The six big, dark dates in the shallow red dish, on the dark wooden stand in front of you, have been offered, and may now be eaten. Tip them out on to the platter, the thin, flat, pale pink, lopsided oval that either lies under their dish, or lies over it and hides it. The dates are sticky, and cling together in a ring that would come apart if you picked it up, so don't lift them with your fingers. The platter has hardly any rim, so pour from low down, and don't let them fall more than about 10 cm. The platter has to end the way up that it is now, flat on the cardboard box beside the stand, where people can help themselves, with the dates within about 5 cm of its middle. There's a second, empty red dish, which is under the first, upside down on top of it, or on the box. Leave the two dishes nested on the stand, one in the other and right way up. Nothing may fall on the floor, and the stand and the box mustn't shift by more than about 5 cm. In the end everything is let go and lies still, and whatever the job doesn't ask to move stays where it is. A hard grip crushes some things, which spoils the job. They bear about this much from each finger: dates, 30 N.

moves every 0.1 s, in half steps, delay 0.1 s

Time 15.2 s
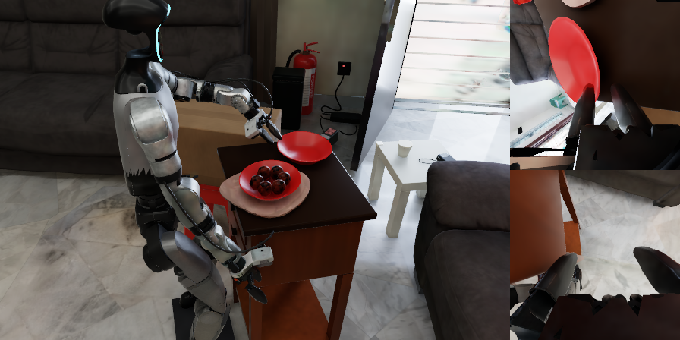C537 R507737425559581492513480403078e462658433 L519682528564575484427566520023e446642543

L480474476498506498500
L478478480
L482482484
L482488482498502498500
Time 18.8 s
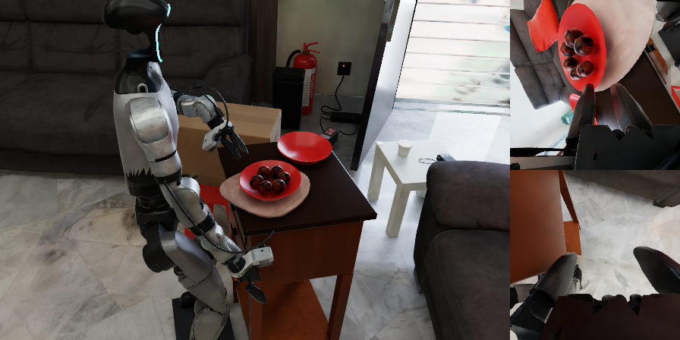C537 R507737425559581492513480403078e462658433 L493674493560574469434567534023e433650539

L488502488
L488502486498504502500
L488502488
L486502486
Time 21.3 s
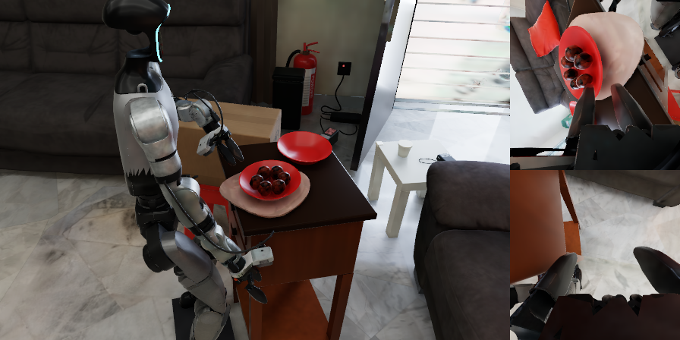C537 R507737425559581492513480403078e462658433 L490676488558574467434567535023e432654535

L520524490
L522524490
L522524490
L520522492
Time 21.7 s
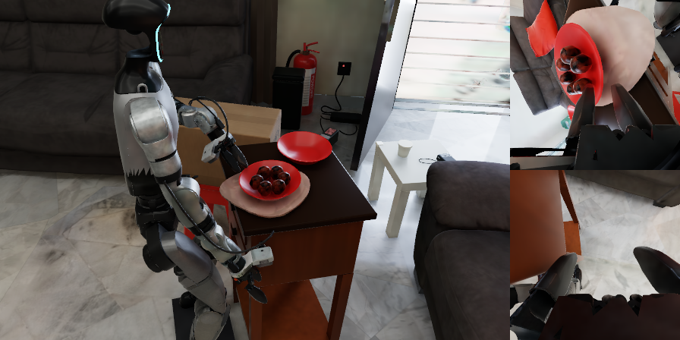C537 R507737425559581492513480403078e462658433 L493680486558575467434567535023e434655533

L518520494
L516516494
L512508494
L508504498
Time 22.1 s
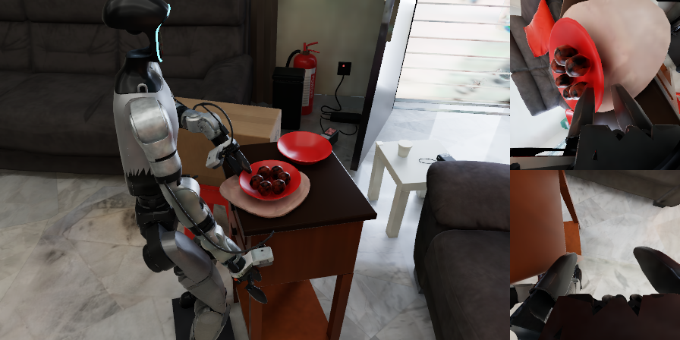C537 R507737425559581492513480403078e462658433 L495684484558575467434566535023e436656531

L506500500500500498477
L504498500500500498477
L504496500500500498490
L502500500502500500495
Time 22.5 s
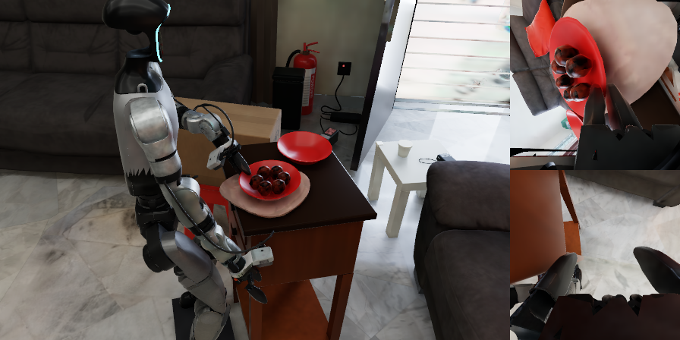C537 R507737425559581492513480403078e462658433 L496684484559574467435567535006e436656531

L502500500502500500495
L500500502500500500495
L500460502
L502420500
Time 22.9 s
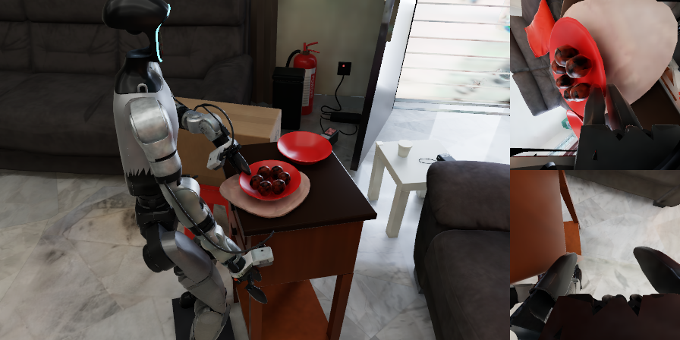C537 R507737425559581492513480403078e462658433 L496684484558575468434566536006e437656531

L504426498
L510448494494500492495
L504480494496500494495
L508484496496500494495
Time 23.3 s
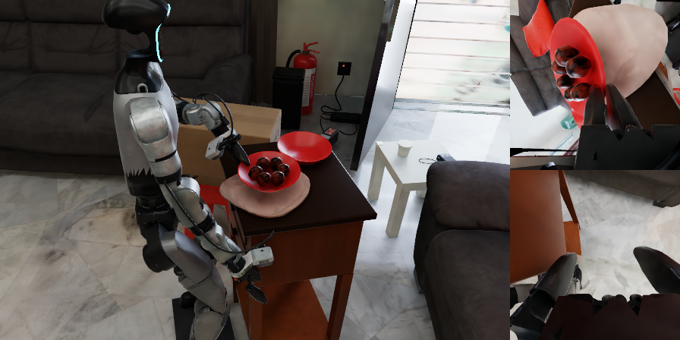C537 R507737425559581492513480403078e462658433 L495676485556577469433564537006e440655531

L510482494496500492495
L508484494496500492495
L508486496496500494495
L506490498
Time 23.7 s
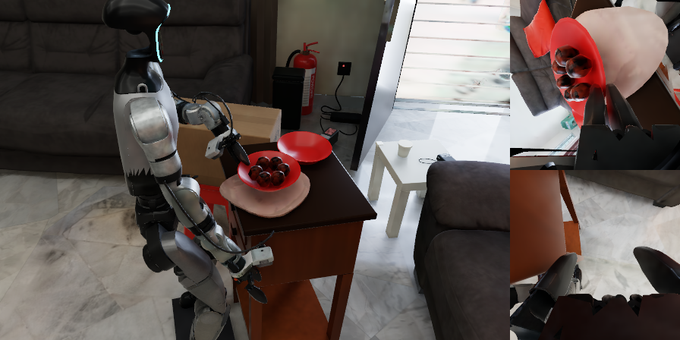C537 R507737425559581492513480403078e462658433 L495675484557576468434565537006e440655531

L504494500
hold
hold
hold
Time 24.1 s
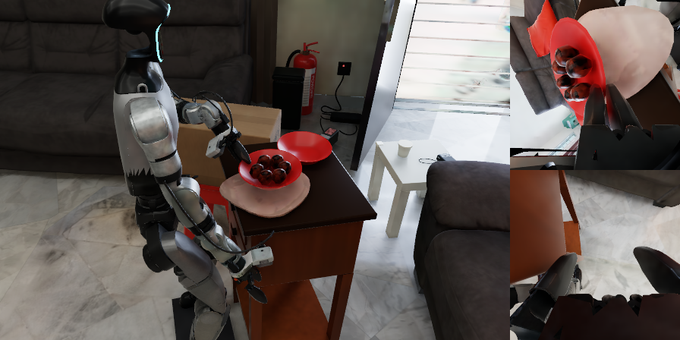C537 R507737425559581492513480403078e462658433 L496674484558575468435566536006e440655532

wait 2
L490496492492508506495
L480492486484514510495
L476488480480518512495
L474488480478520514495
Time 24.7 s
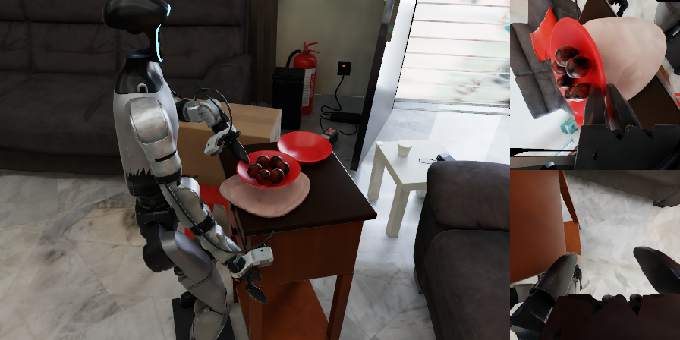C537 R507737425559581492513480403078e462658433 L495673483554575461434566535006e440654533

L470492480478520516495
L470494480478520516495
L470494480480518518495
L468498482480518520495
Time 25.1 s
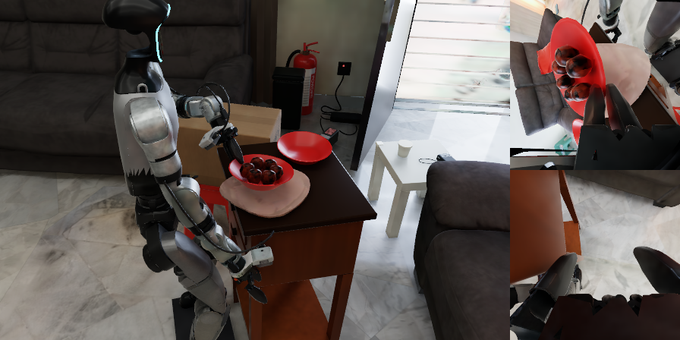C537 R507737425559581492513480403078e462658433 L490670480543572446433566534006e439653535

L468498484482516520495
L476500490486512514495
L478502488484510518495
L478506488482508522495
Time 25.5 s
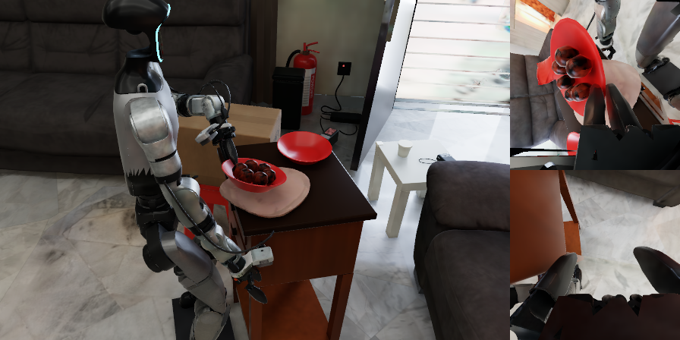C537 R507737425559581492513480403078e462658433 L486669477532570436430563534006e439653535

L478506488482506522495
L488506490478498524495
L496506492472490526495
L504508496470484528495
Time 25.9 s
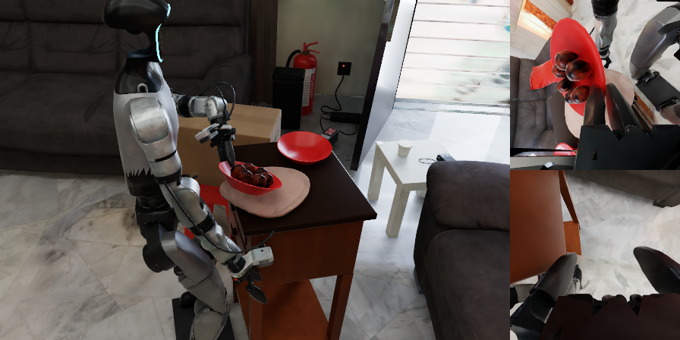C537 R507737425559581492513480403078e462658433 L484670476524566429423557528006e438653535

L506508500472484526495
L506506500476488520495
L506504500476488518495
L506502498476488518495
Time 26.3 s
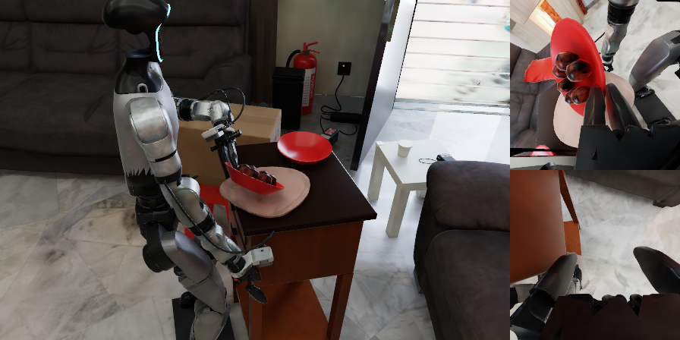C537 R507737425559581492513480403078e462658433 L486671476523558422414550511006e437655533

L504500498478490518495
L504496498480490516495
L502496500480492514495
L500496498482492512495
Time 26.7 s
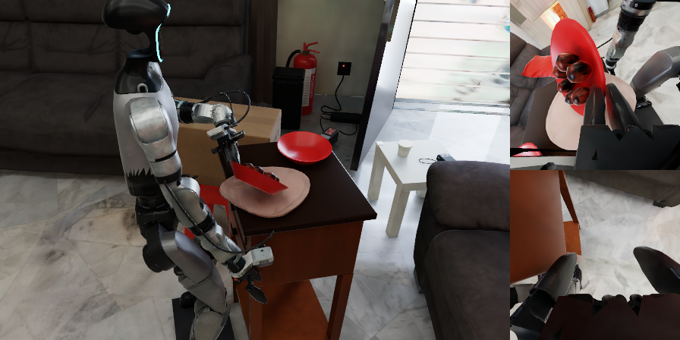C537 R507737425559581492513480403078e462658433 L488670476525551418409542499006e436656532

L500494498482492512495
L500490496480492512495
L500490498480492512495
L500490498482494510495
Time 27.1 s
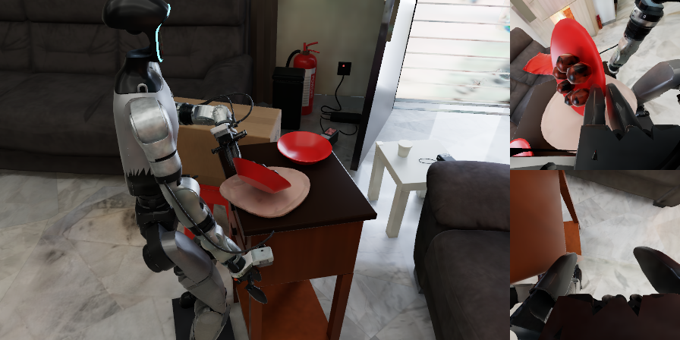C537 R507737425559581492513480403078e462658433 L490669476527545415407536490006e435656531

L500492500484494510495
L500492500484494508495
L498494500484496508495
L496494498484498508495
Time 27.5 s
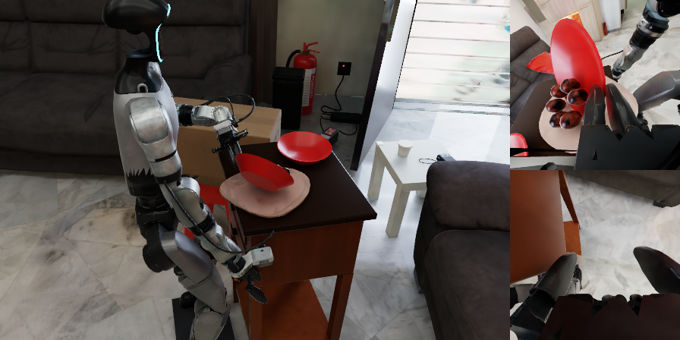C537 R507737425559581492513480403078e462658433 L491668476530539413407531482006e434657530

L494496498488500506495
L492498496494500504495
L490500496
L490502496
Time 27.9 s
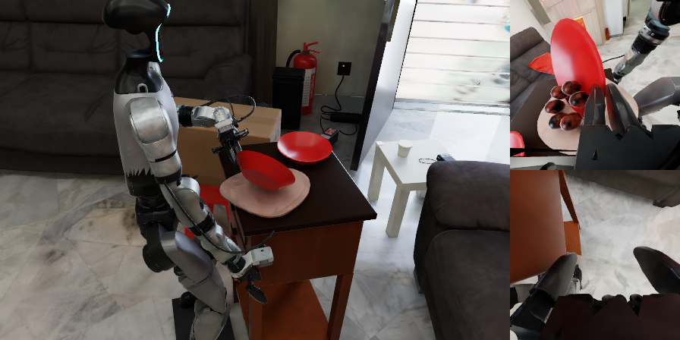C537 R507737425559581492513480403078e462658433 L492667477532535412407528478006e433657529

L490502496
L490502496
L492502496
L494500496
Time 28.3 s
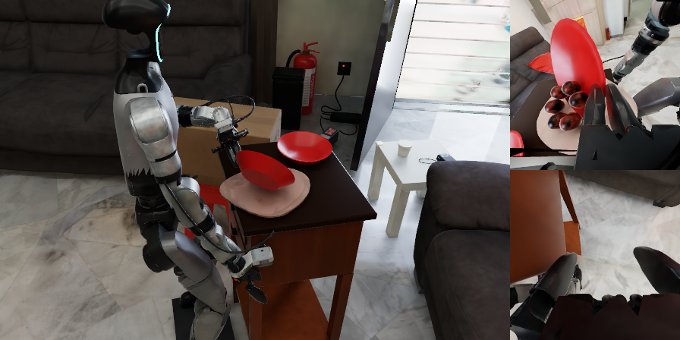C537 R507737425559581492513480403078e462658433 L491667476532535412407528478006e433658529

L496500498
hold
hold
hold
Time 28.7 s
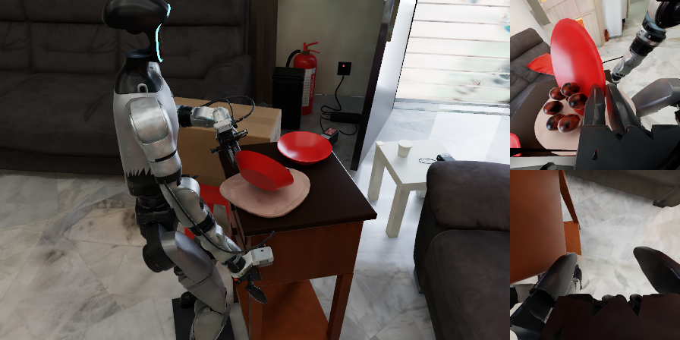C537 R507737425559581492513480403078e462658433 L490667476530535411406528479006e433658529

L502496500488498506495
L502492502478494512495
L500488498472492514495
L498484494470492514495
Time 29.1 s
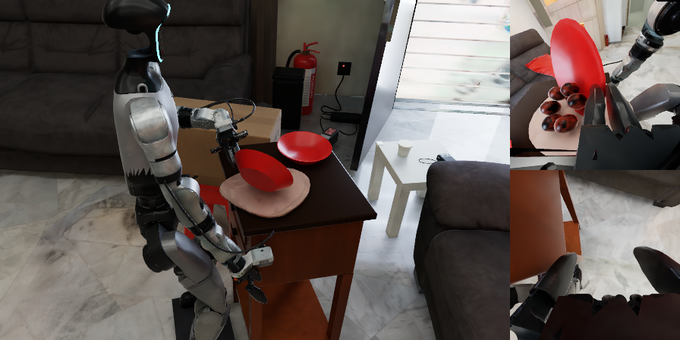C537 R507737425559581492513480403078e462658433 L490666476530529409405522475006e432658528

L494484484474496512495
L490486478480498508495
L488488474484498508495
L488492480490500504495
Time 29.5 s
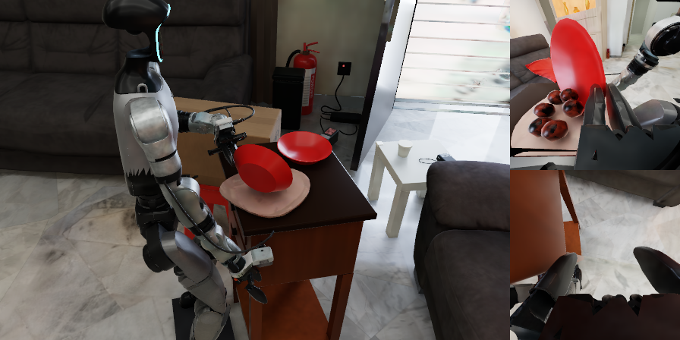C537 R507737425559581492513480403078e462658433 L489664473532517407405511470006e430659525

L488492478
L486492476
L482490468
L482494468502500500495
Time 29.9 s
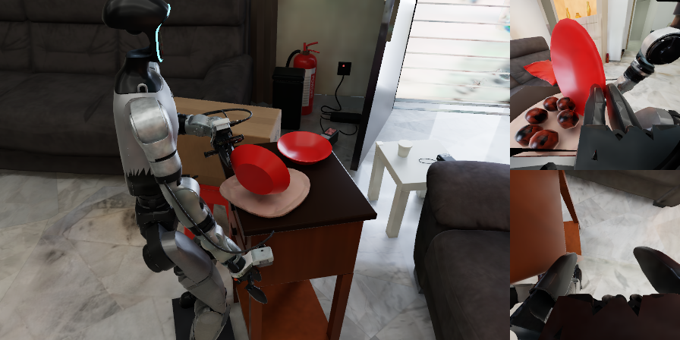C537 R507737425559581492513480403078e462658433 L487662470532514406405508469006e428660523

L480484462504502496495
L478476456508502492495
L486458468516504484495
L496444486520504478495
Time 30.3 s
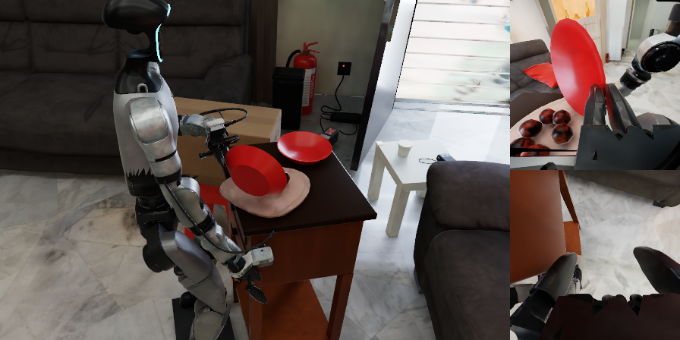C537 R507737425559581492513480403078e462658433 L484658464531514406405512470006e428661522

L514448518528502472495
L526458538532500472495
L530482544530498480495
L526496538522496486495
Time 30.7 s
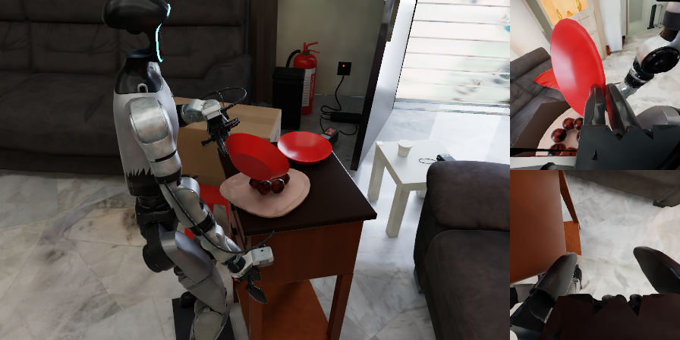C537 R507737425559581492513480403078e462658433 L486649466532523408408532476006e434659525

L522506534520494492495
L524506534518494492495
L526506534518494492495
L520506528514494494495
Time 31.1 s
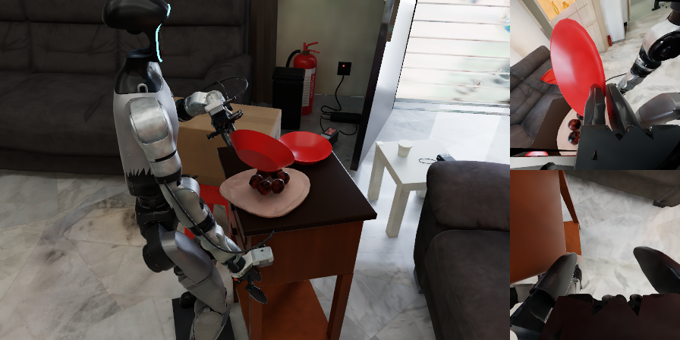C537 R507737425559581492513480403078e462658433 L489649471534530411410539479006e437657529

L522508528514494494495
L522510530516494494495
L526512536518494492495
L526512536518494492495
